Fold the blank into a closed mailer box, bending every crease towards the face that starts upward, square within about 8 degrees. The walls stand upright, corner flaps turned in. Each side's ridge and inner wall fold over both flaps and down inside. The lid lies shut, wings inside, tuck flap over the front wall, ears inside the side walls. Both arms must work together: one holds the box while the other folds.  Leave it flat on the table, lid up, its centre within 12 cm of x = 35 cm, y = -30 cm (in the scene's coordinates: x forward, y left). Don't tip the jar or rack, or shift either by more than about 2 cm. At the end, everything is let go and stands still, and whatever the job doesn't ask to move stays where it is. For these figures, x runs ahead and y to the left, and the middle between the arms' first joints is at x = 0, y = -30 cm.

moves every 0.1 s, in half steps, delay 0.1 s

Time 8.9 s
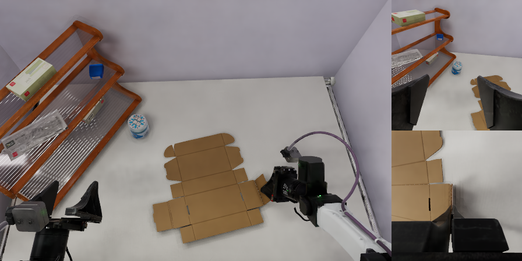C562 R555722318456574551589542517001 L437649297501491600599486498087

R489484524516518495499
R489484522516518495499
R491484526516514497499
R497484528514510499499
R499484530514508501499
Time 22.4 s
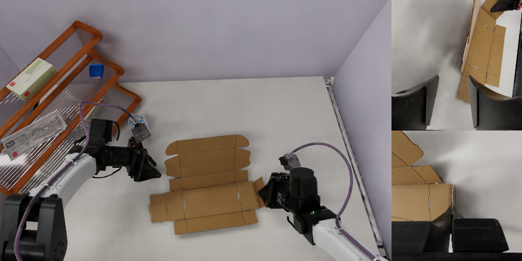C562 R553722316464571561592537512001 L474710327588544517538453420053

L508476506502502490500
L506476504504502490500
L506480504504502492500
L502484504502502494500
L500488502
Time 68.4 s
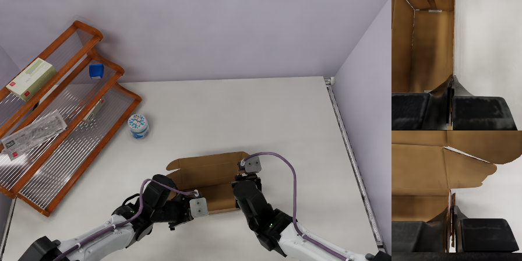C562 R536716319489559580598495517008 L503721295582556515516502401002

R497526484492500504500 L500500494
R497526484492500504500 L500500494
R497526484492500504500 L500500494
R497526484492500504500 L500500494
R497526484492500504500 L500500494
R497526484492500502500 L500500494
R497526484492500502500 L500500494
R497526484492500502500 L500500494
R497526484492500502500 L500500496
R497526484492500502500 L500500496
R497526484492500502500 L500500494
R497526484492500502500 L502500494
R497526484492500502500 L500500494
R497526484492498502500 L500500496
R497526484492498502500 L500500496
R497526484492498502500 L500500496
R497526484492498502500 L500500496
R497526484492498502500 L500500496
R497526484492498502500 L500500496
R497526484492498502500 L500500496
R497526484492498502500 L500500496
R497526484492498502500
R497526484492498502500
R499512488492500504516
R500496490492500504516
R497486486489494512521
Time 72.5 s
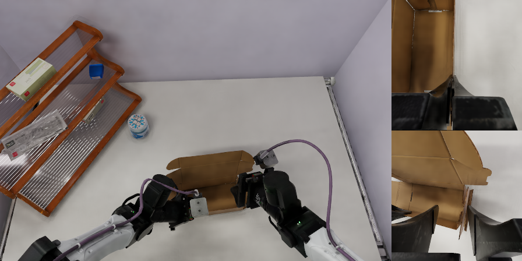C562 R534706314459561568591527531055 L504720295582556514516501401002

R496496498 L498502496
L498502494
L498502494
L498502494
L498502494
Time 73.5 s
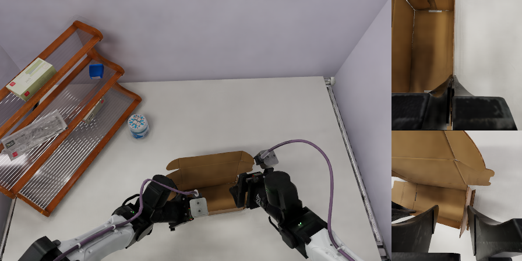C562 R533705314457560568590529532055 L504721295582556514516501401002

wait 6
R492502500502500500500
R484504497
R478504497502500502500
R472504497504500504500
R474506499
R474506499
R478508499
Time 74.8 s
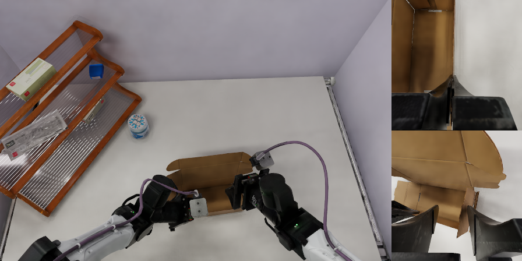C562 R530704313455558567589530534055 L504721295582556514516500401002

R478506499
R486506501
R484506501
R484504503
R480506501
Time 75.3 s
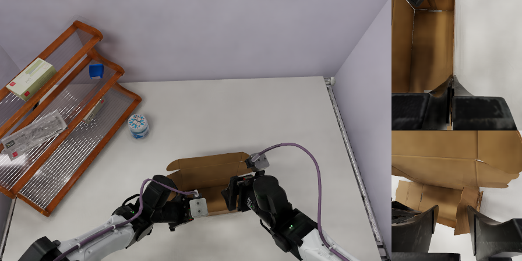C562 R527706312455559567589530533055 L504721295582556513516500401002

R478508501
R484504503
R488502505
R494500506
R494498506
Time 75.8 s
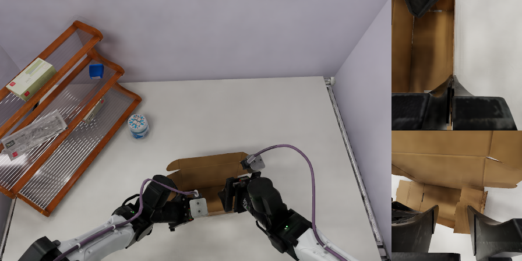C562 R525707312455559567589530533055 L504721295582556513516500401002

R494500504
R494500504
R494500504
R496500502
hold
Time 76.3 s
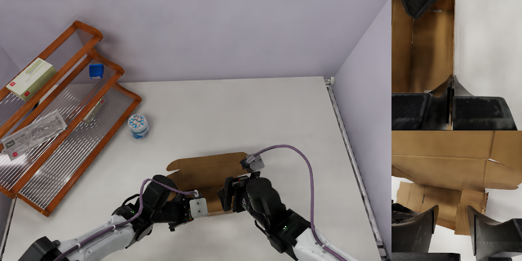C562 R524707312456558568590530533055 L504721295582556513516500401002

hold
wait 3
R498506498
R496512498
R494518496
R494522496
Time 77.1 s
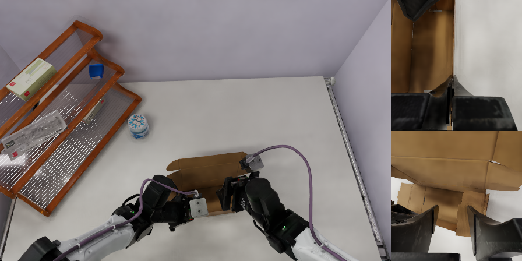C562 R524706312455557569590530533055 L504721295582556513516500401002

R498526494
R502530494
R504536492
R504538490
R506532490
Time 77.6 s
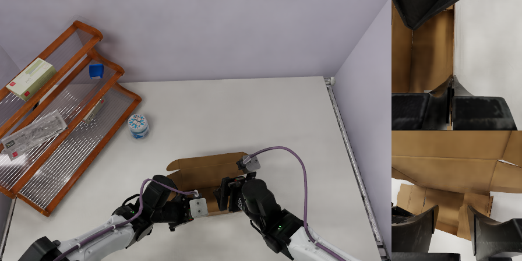C562 R522709313455557569589530533055 L504721295582556513516500401002

R506524492
R508506492
R510496492
R510488492
R510478492
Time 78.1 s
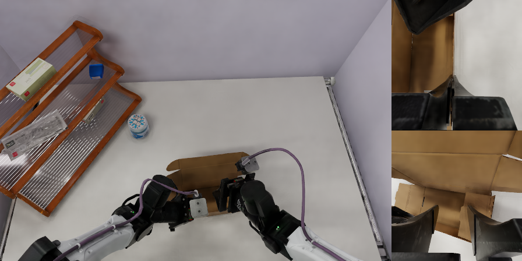C562 R521710313455557569589530533055 L504721295582556513516500401002

R518476499498506492500
R522474509503508488500
R523480513503510484500
R522488507503508486500
R522490507503506486500
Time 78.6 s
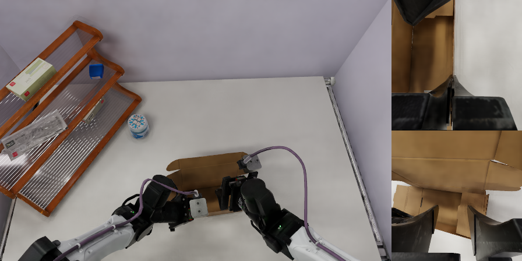C562 R524708313460558571592527530055 L504721295582556513516500401002

R522490507503506484500
R522486509505506484500
R521484513505508482500
R520488509505504486500
R516492505503502488500
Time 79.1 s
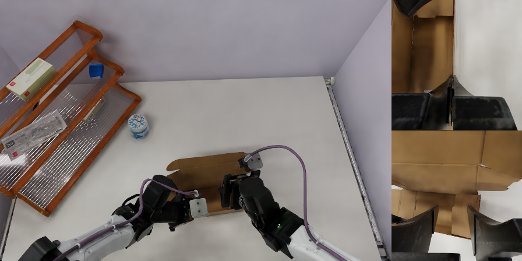C562 R526707315467559573594521526055 L504721295582556513516500401002

R512494501500500490500
R510494500500500492500
R508494500500500492500
R506492500500498494500
R506492500
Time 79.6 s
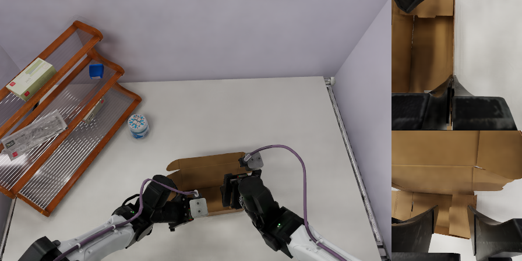C562 R527707315469560574595518524055 L504721295582556513516500401002

R504494498
R504496498
R502496500
R500496502
hold
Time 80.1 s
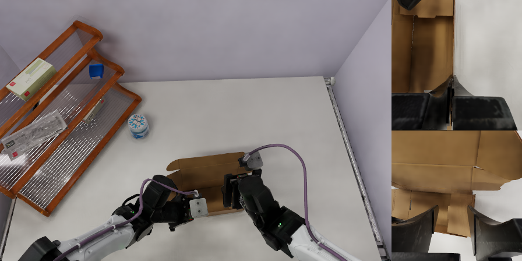C562 R528707315470561573595516526055 L504721295582556513516500401002

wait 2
R512500503502506492500
R526500503505512482500
R540502504507516472500
R546504504508518466500
R536516500505514474500
R526526499503510482500
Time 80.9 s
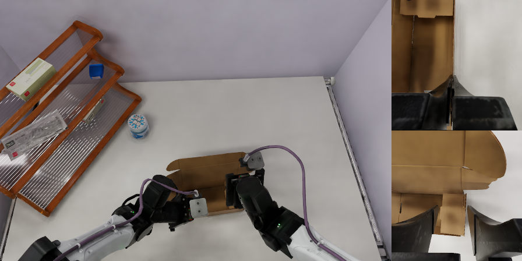C562 R532706316480561577598506520055 L504721295582556513516500401002

R516538499501506488500
R512550497500502490500
R512558495498502492500
R516564491496500492500
R516560491496502494500
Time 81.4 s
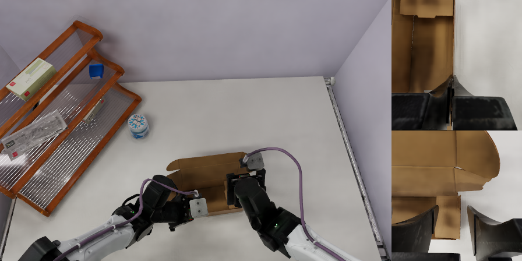C562 R534709317485560579598502518055 L504721295582556513516500401002

R518558493498502494500
R522558493498502494500
R524558493496502494500
R524554493
R522548493
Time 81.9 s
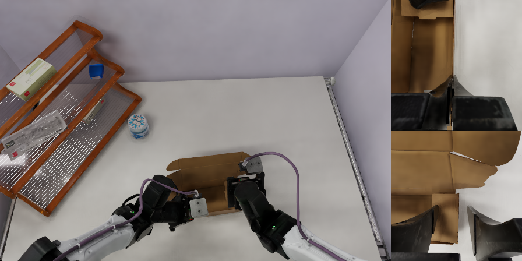C562 R535714317485560579598500518055 L504721295582556513516500401002

R514542491496500496483
R507538488496498496483
R501536488494498498470
R501536486494500496481
R499536486494500496473
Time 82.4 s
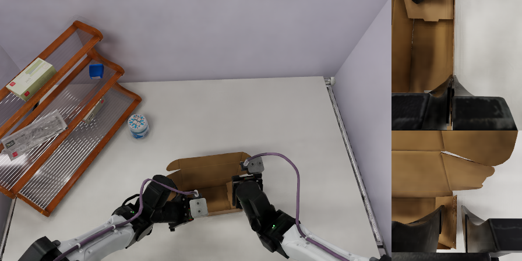C562 R536715318486559580599500517027 L504721295582556513516500401002

R495534486494500496485
R497530486494500498491
R499528488
R499528488494500498500
R499528488494500498500
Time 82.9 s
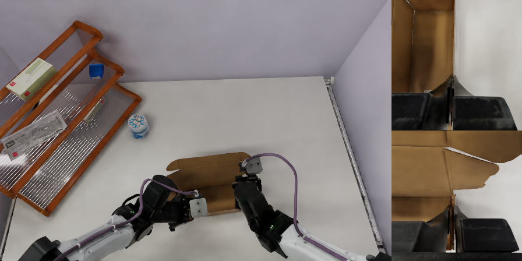C562 R535716318487559580599499517008 L504721295582556513516500401002

R499528488494500498500
R499528488494500498500
R501528486494500498500
R501528486492500500500
R501528486492500500500
R501528486492500500500
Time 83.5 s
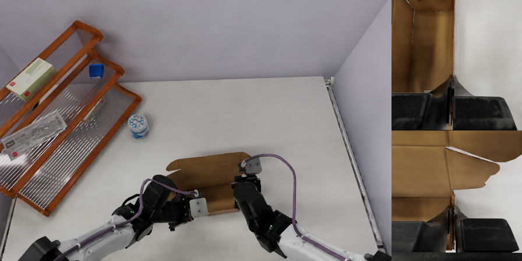C562 R535716318487558580599499517008 L504721295582556514516501401002

R503528484492498500500
R503526484492498500500
R505526484492500500500
R505526484492500500500
R505526484492500500500 L500500498500502500514
R505526484492498500500 L500500498500502500507
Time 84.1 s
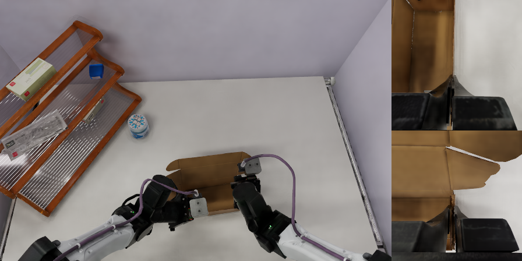C562 R535716319487558581599499516008 L504721295582556514517501401002

R503526484492498500500 L500500498500502500505
R505526484490498498500
R507526484492498498500
R507526484492498498500
R507526484492498498500
R507526484490498498500 L500500498500502500521
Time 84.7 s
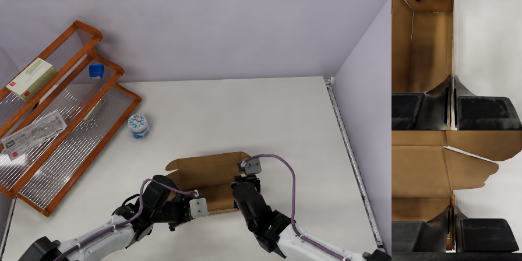C562 R535716319487557581599499516008 L504721295582556514516501401006

R505526484492498498500 L500500498500502500521
R507526484492498498500 L500500500500500500515
R507526484490498498500
R507526482490498498500
R507526482490498498500
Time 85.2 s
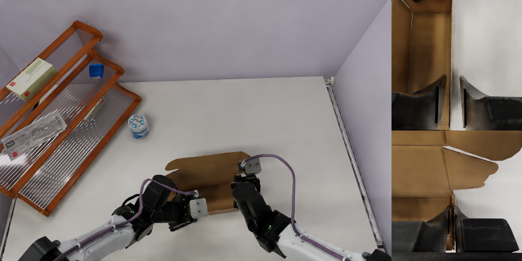C562 R534716319487557581599499516008 L504720294582556513516500401026

R507526482490498498500 L476488497
R507526482490498498500 L454476494500498496500
R507526482492498498500 L434464491502500494500
R507526482492498498500 L423466484500500494500
R507526482490498498500 L419480472496502496500
R507526482490498496500 L426492465492504498500
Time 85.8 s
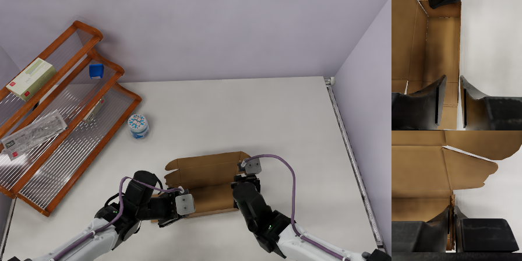C562 R534716319487557581599500516008 L496711297584550518518505402026

R507526482490498496500 L444506463490504500500
R507526482490498496500 L462530458488506497474
R507526482490498496500 L474550455488506495474
R507526482490498496500 L476560455488504493484
R507526482490498496500 L481548467494502492500
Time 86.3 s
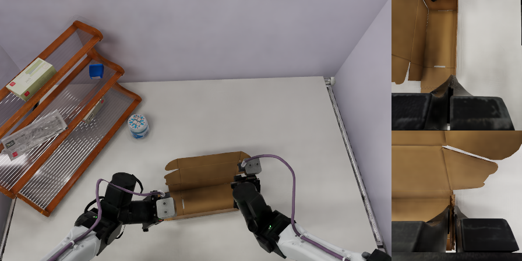C562 R534716319487557581599500516008 L487711293586548516517502402000

R507526482490498496500 L489530481500502490500
R507526482490498496500 L493522488502502490500
R507526482490498496500 L493522488502502490500
R507526482490498496500 L493526486500502492500
R507526482490498496500 L491528484498502492500
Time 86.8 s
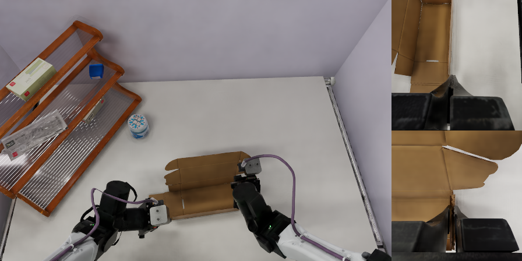C562 R534716319487557581599500516008 L485715290588544516517502401000

R507526482490498496500 L493528486498500494500
R507526482490498496500 L493526488
R507526482490498496500 L495524486
R507526482490498496500 L495522488494500500500
R507526482490498496500 L495524488492500500500
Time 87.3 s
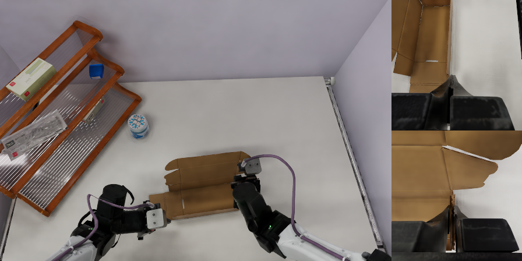C562 R534716319487557581599500516008 L485715289590541517517504402000

R507526482490498496500 L495526486492500500500
R507526482490498496500 L495524488492500500500
R507526482490498496500 L496514492
R507526482490498496500
R507526482490498496500
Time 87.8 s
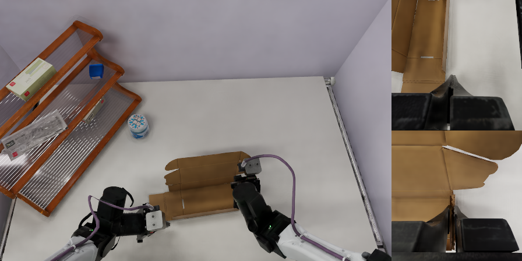C562 R534716319487557581599500516008 L484719288590541516517501401000

R507526482490498496500
R507526482490498496500
R507526482490498496500
R507526482490498496500 L510510500
R507526482490498496500 L520520503498498498500
R507526482490498496500 L530528505
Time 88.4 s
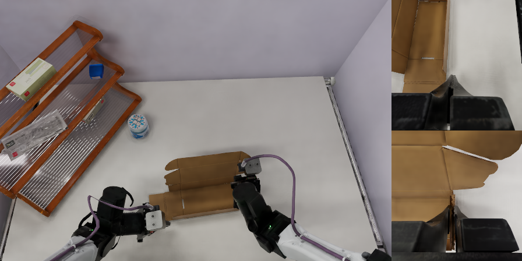C562 R534716319487557581599500516008 L484719288590540516517502401000

R507526482490498496500 L536530508500496496500
R507526482490498496500 L527514525504496496500
R507526482490498496500 L514502541508492498500
R507526482490498496500 L504492552508492498500
R507526482490498496500 L503486560510494500500
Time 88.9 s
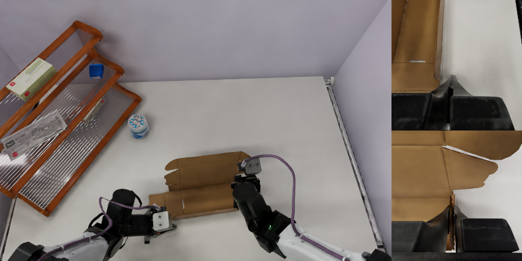C562 R534716319487557581599500516008 L488725287591539512515497401000

R507526482490498496500 L505484564510494500500
R507526482490498496500 L511486557508496500500
R507526482490498496500 L512492545506498500500
R507526482490498496500 L512494541
R507526482490498496500 L516492537
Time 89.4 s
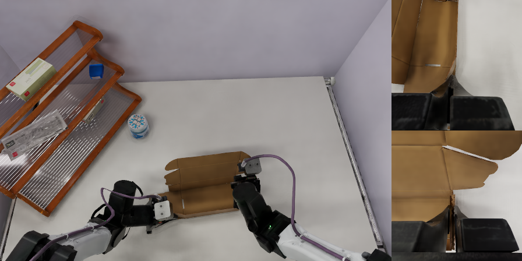C562 R534716319487557581599500516008 L489724294591538515518498402000

R507526482490498496500 L518488537506500500500
R507526482490498496500 L523488533506500500500
R507526482490498496500 L525488531506500500500
R507526482490498496500 L492488540506498502500
R507526482490498496500 L464486548506498502500
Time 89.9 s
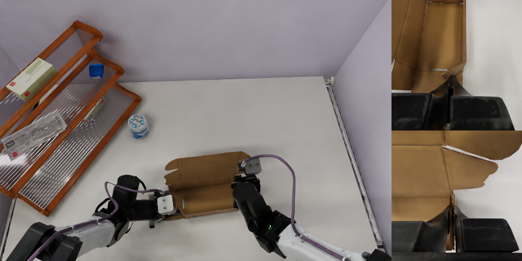C562 R534716319487557581599500516008 L491724298591538515517498402000

R507526482490498496500 L458486544
R507526482490498496500 L444486545
R507526482490498496500 L442486537502506502500
R507526482490498496500 L457486528502508500500
R507526482490498496500 L466496544502508490500
